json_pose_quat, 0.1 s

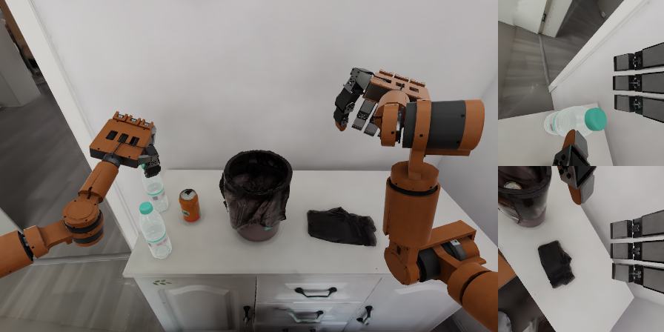R 610 -365 381, 6 37 -93, -2 93 37, 63, tips -134 -47 135, -162 -118 133, -143 -149 130, -118 -174 117. L 733 246 213, 7 22 -97, 77 61 19, 78, tips -133 52 135, -172 141 128, -146 169 126, -118 191 115. Base. Head -8 38. Camera 81 -9 695, 78 -11 -62, -14 -99 1
{"right": {"position": [0.610, -0.365, 0.381], "rotation": [0.032, -0.006, 0.981, 0.189], "gripper": 0.063, "thumb": [-0.134, -0.047, 0.135], "index": [-0.162, -0.118, 0.133], "middle": [-0.143, -0.149, 0.130], "ring": [-0.118, -0.174, 0.117]}, "left": {"position": [0.733, 0.246, 0.213], "rotation": [0.015, -0.428, -0.896, -0.114], "gripper": 0.078, "thumb": [-0.133, 0.052, 0.135], "index": [-0.172, 0.141, 0.128], "middle": [-0.146, 0.169, 0.126], "ring": [-0.118, 0.191, 0.115]}, "base": [0.000, 0.000, 0.000], "head": [-0.139, 0.664]}

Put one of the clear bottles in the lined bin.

{"right": {"index": [-0.163, -0.118, 0.133], "middle": [-0.143, -0.150, 0.129], "ring": [-0.118, -0.175, 0.117]}, "left": {"position": [0.734, 0.246, 0.214], "rotation": [0.014, -0.428, -0.896, -0.115], "gripper": 0.031, "thumb": [-0.134, 0.061, 0.128], "index": [-0.132, 0.104, 0.125], "middle": [-0.103, 0.125, 0.122], "ring": [-0.079, 0.149, 0.111]}, "head": [-0.138, 0.662]}
